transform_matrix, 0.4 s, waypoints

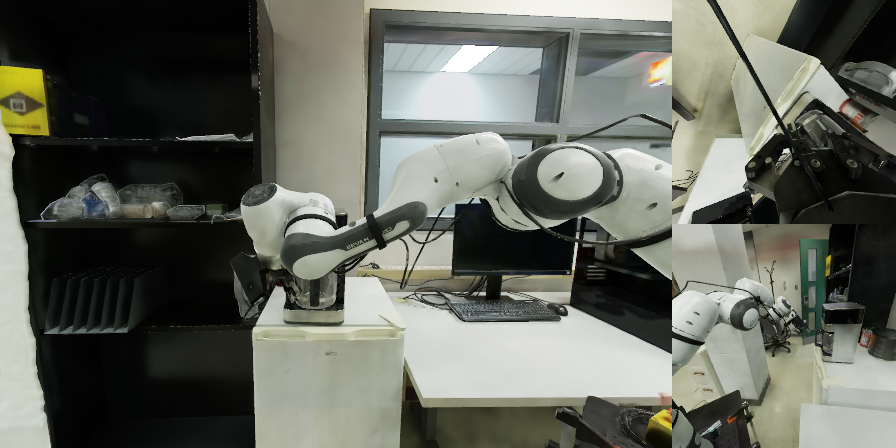R 757 281 156, 40 -43 -81, 89 -1 45, 36. Camera 150 648 443, 75 -65 -14, -66 -76 1
matrix: 0.207 0.892 0.401 0.757 0.901 -0.014 -0.434 0.281 -0.382 0.451 -0.807 0.156; gripper: 0.036

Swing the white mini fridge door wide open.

matrix: 0.450 0.827 0.338 0.756 0.889 -0.379 -0.257 0.296 -0.085 0.416 -0.905 0.116; gripper: 0.048
